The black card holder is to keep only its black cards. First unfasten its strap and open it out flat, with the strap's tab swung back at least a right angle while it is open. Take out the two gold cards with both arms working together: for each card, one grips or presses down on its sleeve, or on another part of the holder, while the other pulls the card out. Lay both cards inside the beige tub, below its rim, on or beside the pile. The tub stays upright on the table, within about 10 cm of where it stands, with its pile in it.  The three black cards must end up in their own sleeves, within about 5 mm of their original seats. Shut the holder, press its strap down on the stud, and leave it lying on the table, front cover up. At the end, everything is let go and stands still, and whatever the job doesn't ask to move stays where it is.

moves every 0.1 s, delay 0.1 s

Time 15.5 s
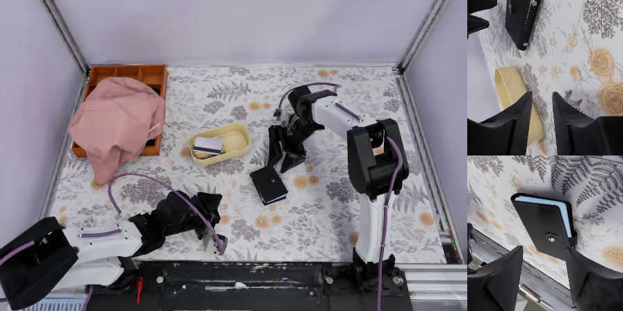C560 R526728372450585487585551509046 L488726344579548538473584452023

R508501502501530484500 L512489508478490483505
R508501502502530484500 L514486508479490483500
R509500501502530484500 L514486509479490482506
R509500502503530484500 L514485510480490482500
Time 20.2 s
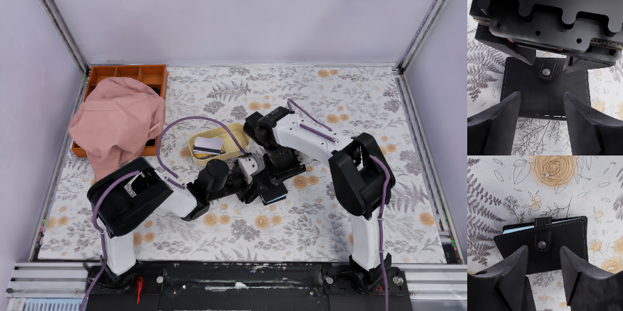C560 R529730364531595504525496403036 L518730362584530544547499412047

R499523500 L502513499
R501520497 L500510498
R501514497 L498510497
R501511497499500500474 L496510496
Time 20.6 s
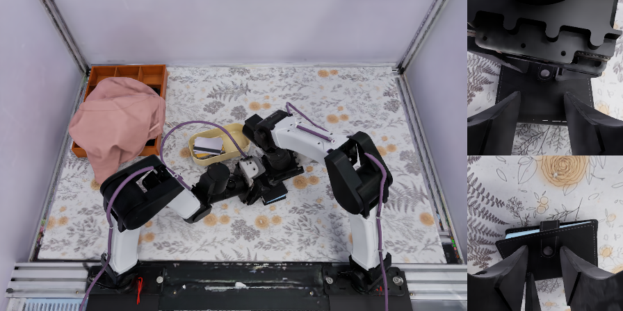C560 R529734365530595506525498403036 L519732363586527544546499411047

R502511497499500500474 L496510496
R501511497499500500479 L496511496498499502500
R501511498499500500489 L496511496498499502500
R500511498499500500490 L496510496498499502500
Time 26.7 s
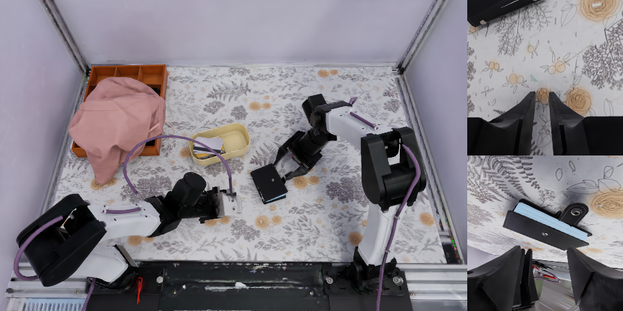C560 R532730370457590493574531441051 L490734344574560531511535407016

R493504503508474509500 L514451514537518494500
R493503502508474510500 L518453516538518494500
R493503500507474510500 L520452517539518494500
R494503499506474510500 L522450518540517493500
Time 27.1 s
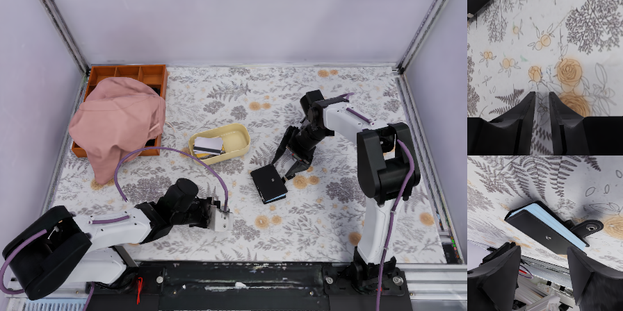C560 R530730372453588492582541460051 L485736342573563529495547412016

R493503499506474509500 L522449519540517493500
R494503498506474509500 L521451519540516493500
R493503498506474509500 L519453519539515494500
R492503497506474510495 L518454518539515494500
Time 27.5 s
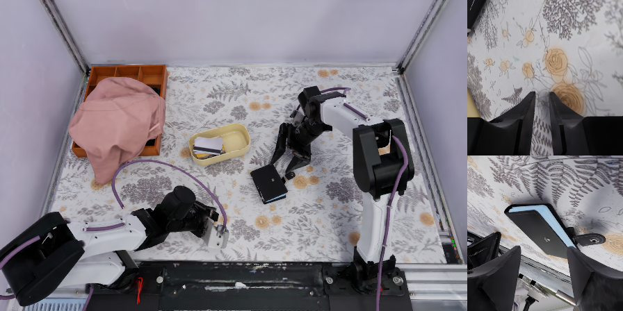C560 R529729374449585489586549483051 L484736339572563528476562425016

R491504496506474510495 L517456518538514495500
R491504494506474510500 L516457518536513495500
R490503493505476509500 L517458517534512494500
R490503493503479508500 L517459517531510493500
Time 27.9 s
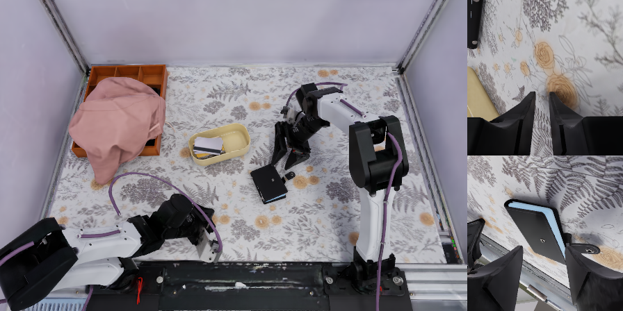C560 R529729375447583484583555510046 L482736338572563530459573445015

R490503494503480508500 L517460517530510493500
R490503494502481508500 L516461516529510493500
R491504494502481507500 L515462515528509493500
R491504493500486506500 L516461516523506491500
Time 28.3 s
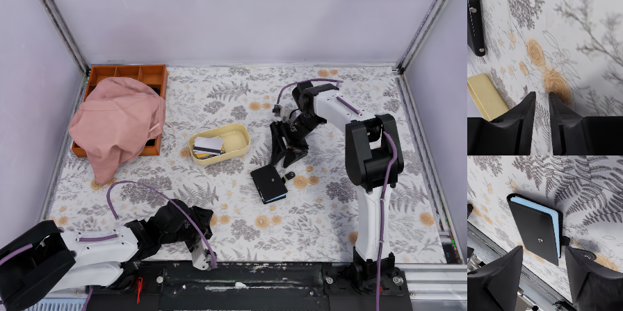C560 R528729376446582481578557525046 L481737337572562531451577459015

R492504492498491505500 L518461516519504490500
R493504492497495504500 L519460517516502488500
R493504493496497503500 L520460517515501488500
R493504493496497503500 L520460517514501487500
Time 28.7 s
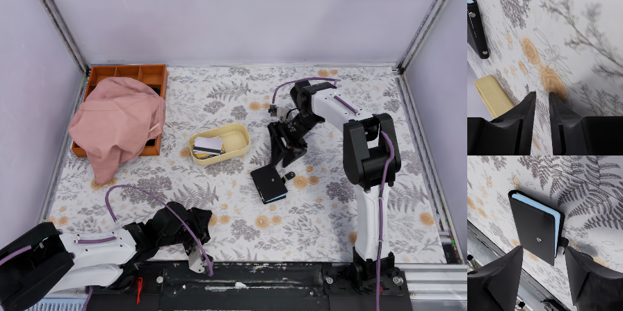C560 R527729376446582479575558533046 L480737337572562532447578466015

R493504493496498503500 L520460517513501487500
R493503494496498503500 L521460516513501486500
R495502497497499502500 L521461515512501486500
R497500499 L521462514511501486500
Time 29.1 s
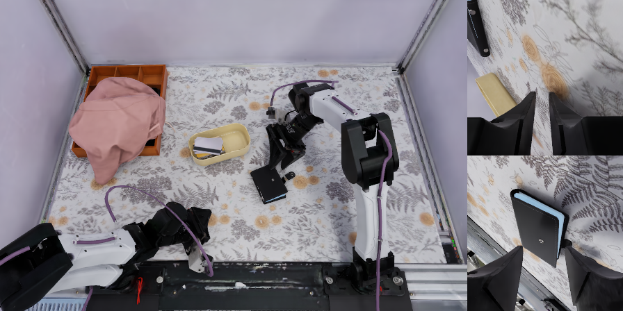C560 R526730374445580476573560533046 L480736338571562534447579468015

L520465514510501487500
L518468512509501488500
L516473510508501490500
L513479507506501492500
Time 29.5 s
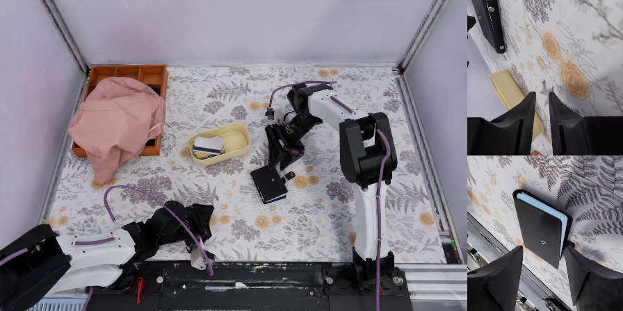C560 R525730374444579474572561532046 L482732340575556536451583473015

L509485505504500494500
L505491503502500496500
L502497501
hold
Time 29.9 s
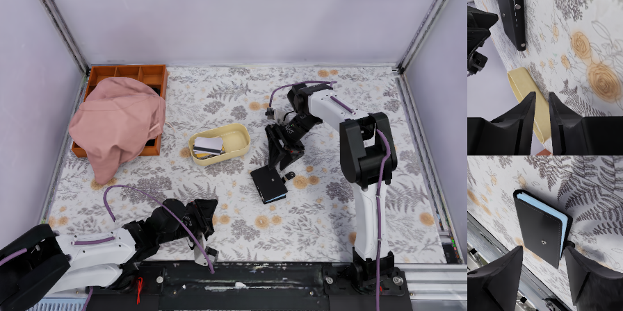C560 R525730374444579475572561532046 L485727341578549539457587477015

L499503499
L498504499
L498505498
L499505498
L499504498
L498504499
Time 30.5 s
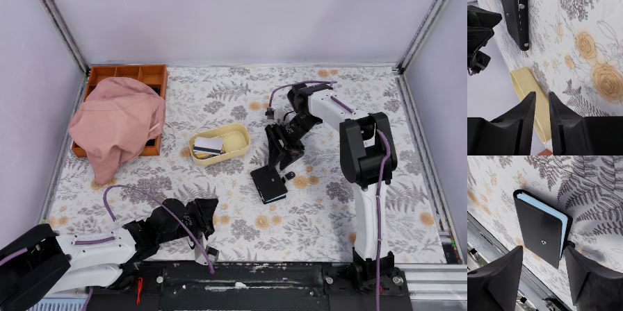C560 R525730374444579475572561532046 L485726342578548539457587477015

L499502499
L499502498
L500502498
L499502499
R501506498500502500500 L499502499
R501512497500503500500 L499502499
R498513495500503500500
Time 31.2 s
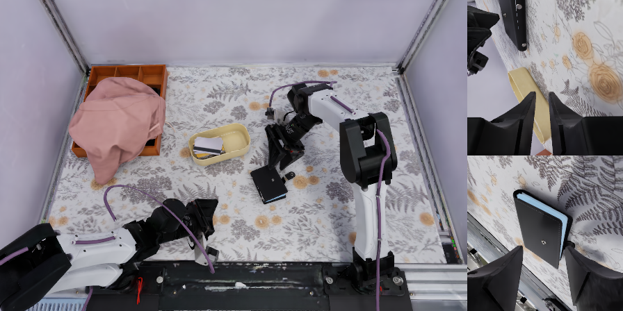C560 R525731374444579475572561532046 L485727341578549539457587477015

R494511493500503500500
R489506495
R485502494
R488499495
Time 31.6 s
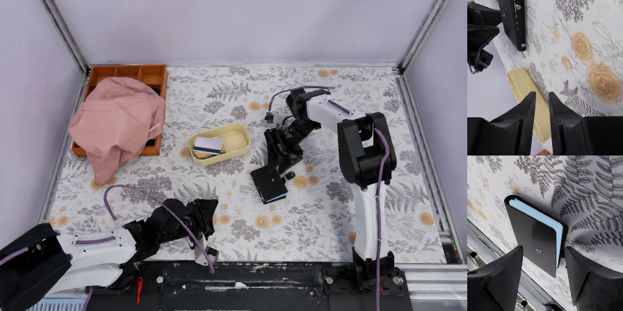C560 R524734373444579475573561531046 L485727341578549539457587476015

R493498496
R496489497
R495481497
R491473494502502499500
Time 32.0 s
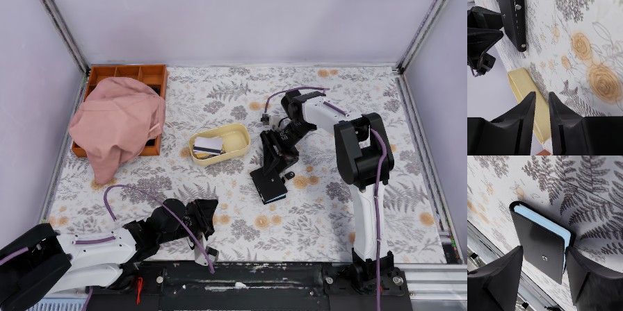C560 R522735372444579475573561530046 L485727341578549538457587476015

R486465493503501497500
R479461491504501494500
R476461491505501491500
R472468488505502489500
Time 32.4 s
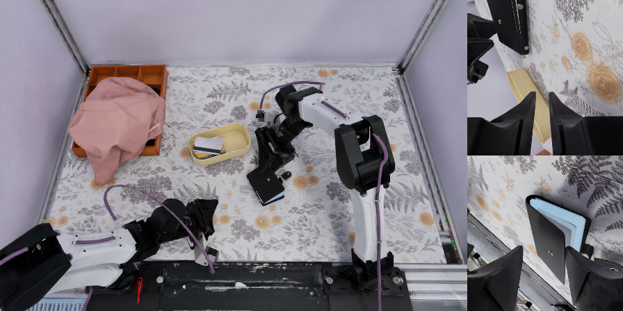C560 R517727370446581476574559532046 L485727341578549538457587476015

R471475486504503487500
R469485486505504485500
R468492487506505483500
R469502488506505483500
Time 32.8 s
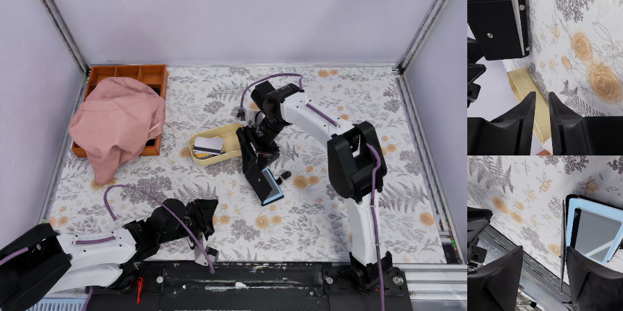C560 R506721366455587479579550537046 L485727341578549538457587476015

R470511490506505484500
R473523492504506486500
R476533494503506486500
R491542501502506490478
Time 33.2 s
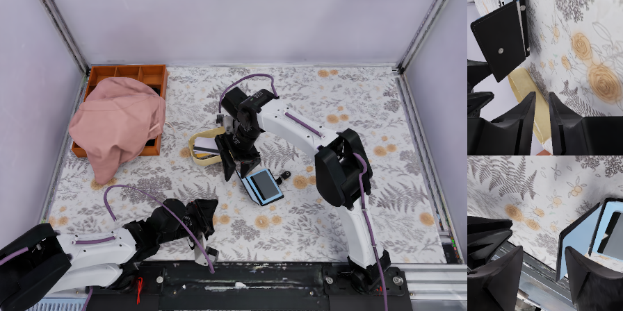C560 R495720360465592483583539539046 L485727341578549538457587476015

R502545510502506495478
R507534514503505498484
R508526512502504499500
R516508514503501499483
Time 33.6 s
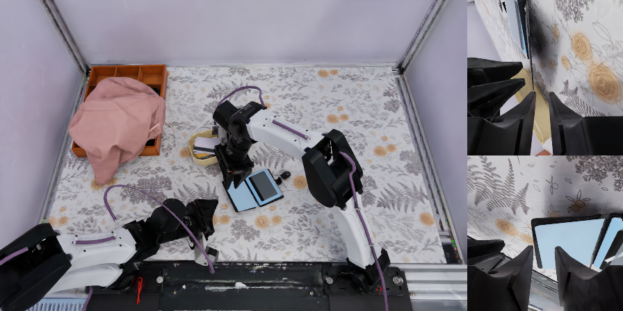C560 R493729358470594483586535538024 L485727341578549538457587476015

R527498513502497499483
R540497517501497498488
R549497520501497498500
R545496517501498498500
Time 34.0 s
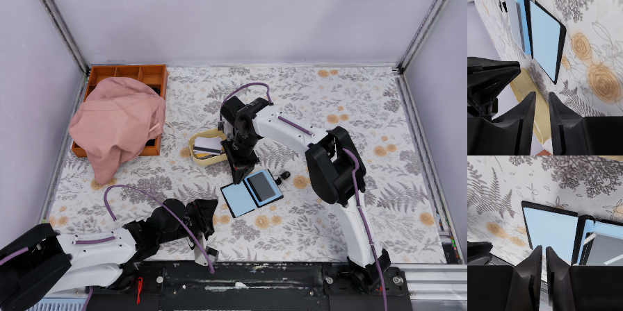C560 R498730363469594484586534538005 L485727341578549538457587476015

R540497513501497499500
R533497509502497500500
R528497507502496500500
R523497505502497500500
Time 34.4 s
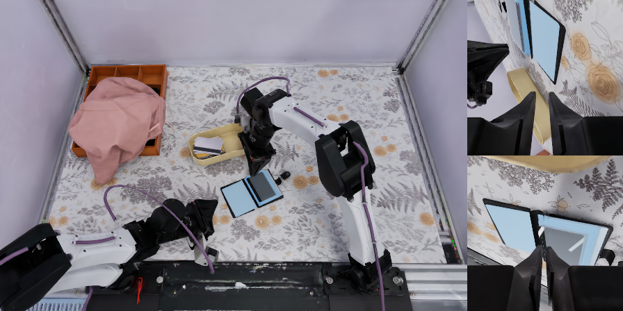C560 R510731369470594484586534538005 L485727341578549538457587476015

R519498505
R518499504
R517500503
R516500503
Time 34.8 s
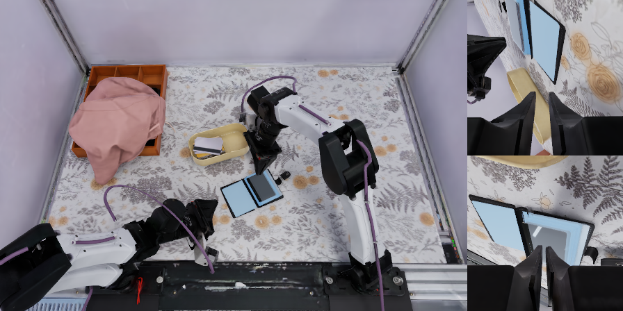C560 R514731371471594483585534540005 L485727341578549538457587476015

R515500503
R514500503
R514501503
R512500502
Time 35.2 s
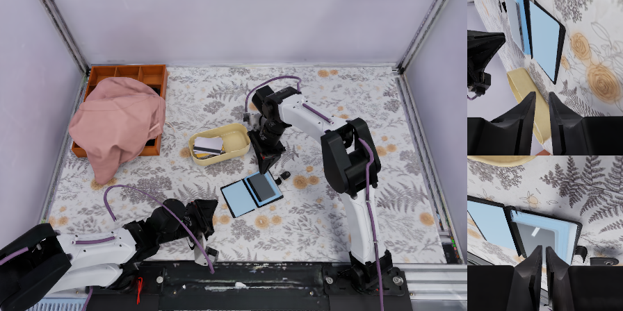C560 R516732372471594483585534540005 L485727341578549538457587476015

R509500501
R507499500
R506498500
R506498500
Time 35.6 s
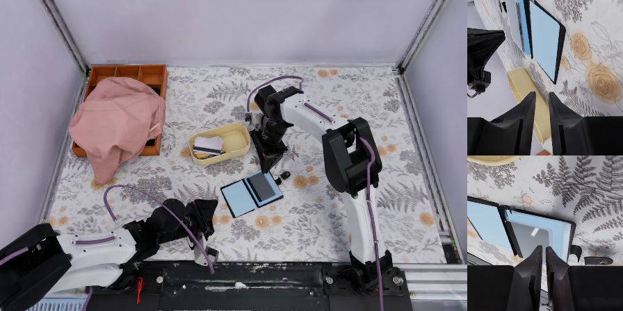C560 R517732372471594483585534540005 L485727341578549538457587476015

R506498500
R505498500
R503497501
R501497502
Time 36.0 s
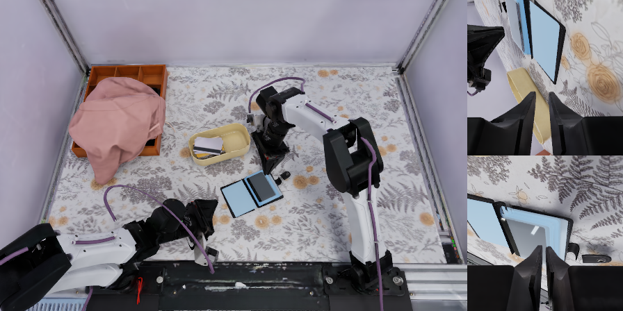C560 R519732371471594483585534540005 L485727341578549538457587476015

R500498502
hold
hold
hold
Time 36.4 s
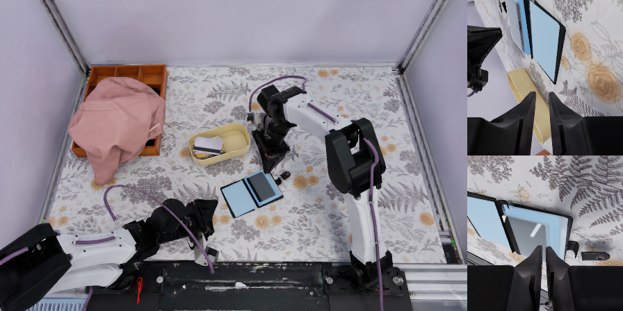C560 R519731372470594484585534541005 L485727341578549538457587476015

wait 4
R499502501500498500500 L513503507
R498503501500495500500 L526507514
R498503501500495500500 L526506514
R498503501499496500500 L535499521502500498500
R499503503 L543485527506499492500
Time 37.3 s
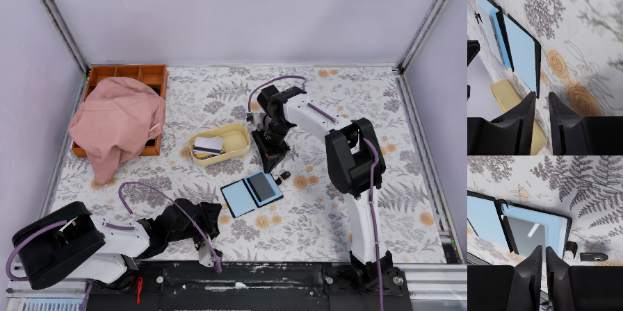C560 R519731372470594484584534544005 L488736342575557534450582472015

R498503503 L539483526506499492500
R498503502 L527487519505498494500
R497503502 L514486512504498495500
R498509501 L509494509504498496500
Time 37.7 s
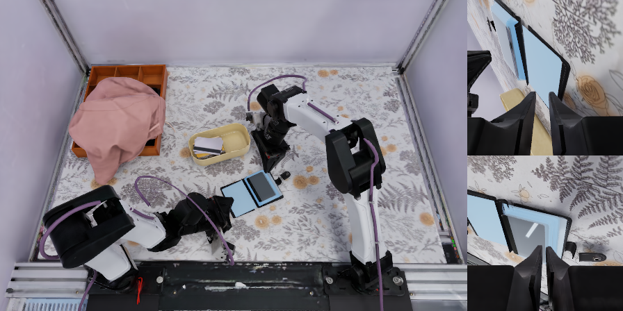C560 R519731372470594485583534545005 L496734346577553535453585475015

R500516499 L508503508503498497500
R501520497 L506509507503498497500
R501522497 L503513505502498498500
R501519496 L502506504502498497500
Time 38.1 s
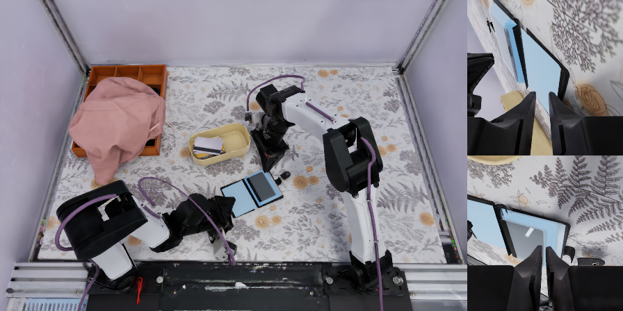C560 R518733373470594484583534545005 L497736347578551536454586476015

R501516496 L499505502
R501512497 L497506501
R501510497 L497506501
R498508495 L497506501
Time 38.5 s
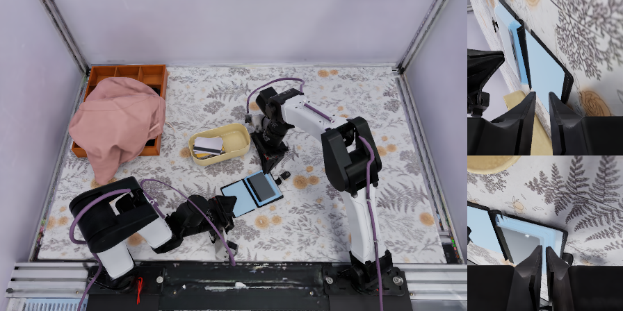C560 R519736373471594484583534545005 L498736348579548537457588478015

R495506494 L497506501
R492504494 L497506501
R489504492 L497506500
R486504491 L497506500
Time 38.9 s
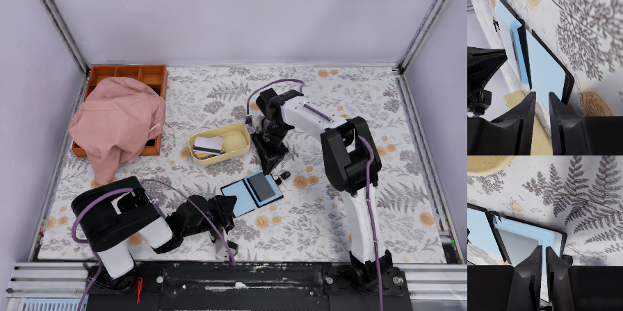C560 R519736373471594483583534544005 L498736348580547538458588478015

R484504490 L497506499
R483504489 L497506499
R481504489 L497505499
R482504489 L497505499
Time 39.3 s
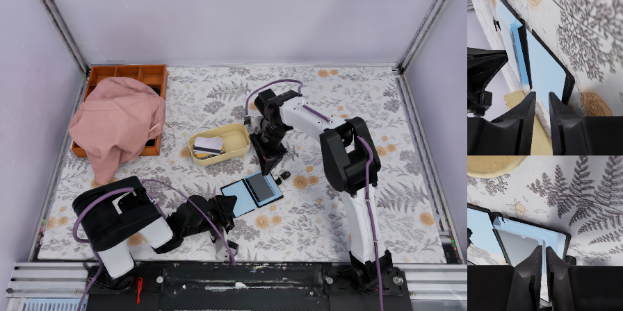C560 R518736372471594483583534544005 L498736348580547538458588478015

R482504489 L497505499
R487493492 L497505499
R493482494 L497505499
R501483498 L498505499
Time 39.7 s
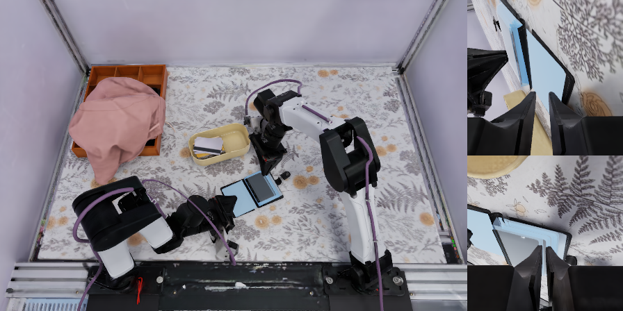C560 R517736372471594484584533544005 L498736348580547538458588478015

R509485504 L498505499
R509487505 L498505499
R506488505 L498505499
R502494504 L498504499
